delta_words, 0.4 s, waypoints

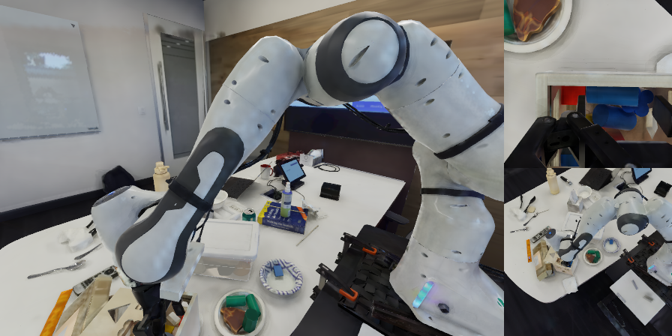R -166 506 324, 26 97 -3, -12 0 -99, 68. Camera 621, 1 32 95, 100 -3 0

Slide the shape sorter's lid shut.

R left 2 up 50 away 2 tipaway 1 cw 4 close 1
